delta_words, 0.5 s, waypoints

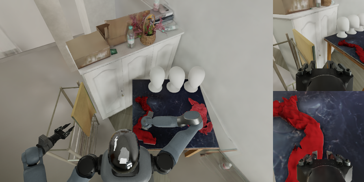R 158 1355 545, 17 90 39, 92 0 -39, 29. L -460 1052 382, 39 48 78, 88 6 -48, 37. Camera 1384, 2 83 55, 100 -2 0

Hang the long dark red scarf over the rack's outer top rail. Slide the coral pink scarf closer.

R left 1 up 53 near 18 ccw 3 tipright 1 open 1 L right 98 up 26 away 5 tipaway 9 cw 25 tipleft 19 close 11
